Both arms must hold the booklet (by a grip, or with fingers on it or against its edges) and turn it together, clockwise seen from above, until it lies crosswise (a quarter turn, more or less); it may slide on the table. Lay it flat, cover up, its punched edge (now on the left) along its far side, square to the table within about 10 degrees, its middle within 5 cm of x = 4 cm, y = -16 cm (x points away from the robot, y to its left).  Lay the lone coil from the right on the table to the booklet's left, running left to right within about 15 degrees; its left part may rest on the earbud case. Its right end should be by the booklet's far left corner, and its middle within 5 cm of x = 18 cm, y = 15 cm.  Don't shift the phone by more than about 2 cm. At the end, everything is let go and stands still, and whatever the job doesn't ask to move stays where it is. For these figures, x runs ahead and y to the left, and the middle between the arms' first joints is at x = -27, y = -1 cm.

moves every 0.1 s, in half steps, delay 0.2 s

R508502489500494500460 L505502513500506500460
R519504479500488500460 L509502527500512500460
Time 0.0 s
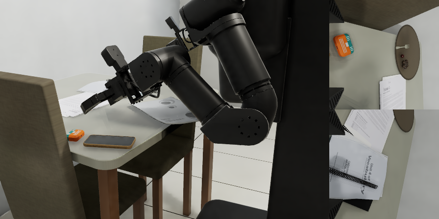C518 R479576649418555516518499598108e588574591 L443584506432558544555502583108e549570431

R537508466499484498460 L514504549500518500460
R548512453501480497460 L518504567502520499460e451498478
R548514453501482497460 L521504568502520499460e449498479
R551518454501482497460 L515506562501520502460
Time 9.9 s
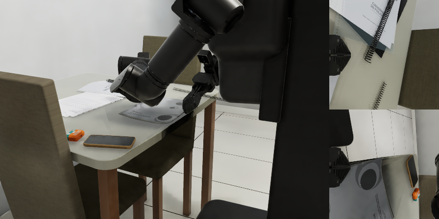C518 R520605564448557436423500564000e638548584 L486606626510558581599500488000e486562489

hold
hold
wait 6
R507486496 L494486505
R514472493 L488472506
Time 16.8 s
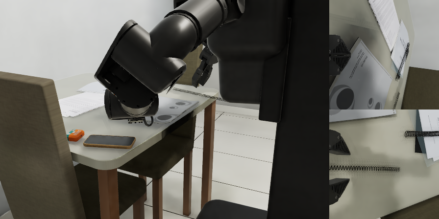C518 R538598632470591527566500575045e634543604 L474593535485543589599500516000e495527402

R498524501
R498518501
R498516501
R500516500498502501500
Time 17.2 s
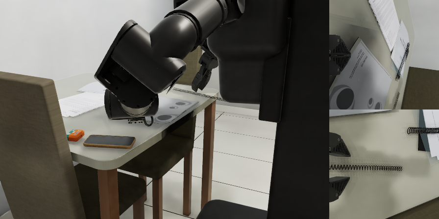C518 R537603633470591528567500574038e633545602 L474593535485543589599500516000e495527402

R500516500
R501516502
R500512500
R500506500499502498462
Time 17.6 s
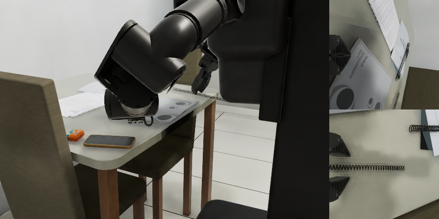C518 R537605633470591527568500574038e633546601 L474593535485543589599500516000e495527402

R500502500500500500462
R498500501502500499472
R503500501502500499490
R500500500500500500490
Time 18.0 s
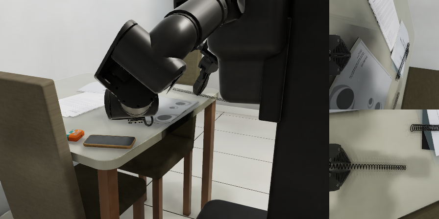C518 R537607633470591527568501574010e633547600 L474593535485543589599500516000e495527402

R503500501500500500490
hold
hold
hold
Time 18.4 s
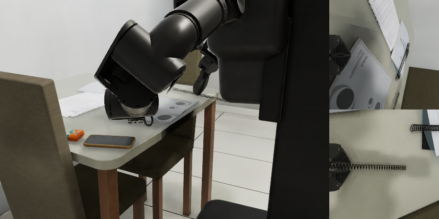C518 R537607633470591527568500574011e633547600 L474593535485543589599500516000e495527402

hold
R500478500
R499456498
R490434498
R486426494
R469446478503494501490
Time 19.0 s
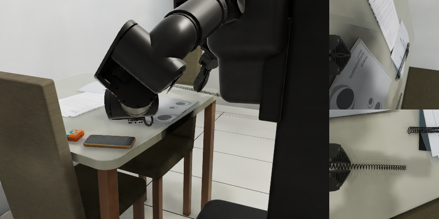C518 R538603632470592527568501573011e633545602 L474593535485543589599500516000e495527402

R453468461502490499490e477460570
R446480451500488500490e467454577
R450488449500480500490
R447494448500476500490
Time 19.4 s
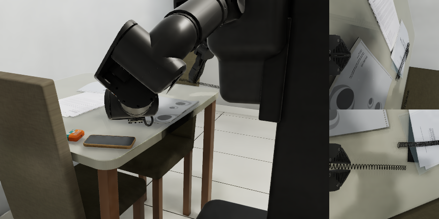C518 R530591627469591527566500575011e629539614 L474593535485543589599500516000e495527402

R443492450500476500490e441454574
R443494450500476500490e434438578
R448496450502474499490
R449498452502474499490
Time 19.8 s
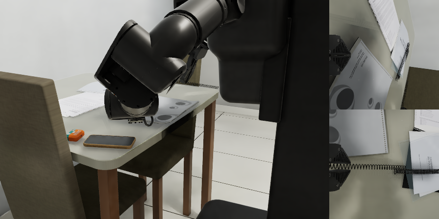C518 R519589617465591521553501585011e619530628 L474593535485543589599500516000e495527402

R448498455502476499490
R447496457502476499490
R441494454500476500490e428586491
R428490447499474503490
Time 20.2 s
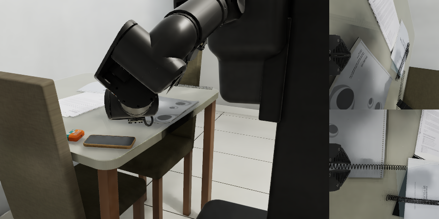C518 R510590607463592515538500592011e603521640 L474593535485543589599500516000e495527402

R431492447500476504490
R436494449500478504490
R441496449498476501490e423520494
R442496451498476501490e420506498
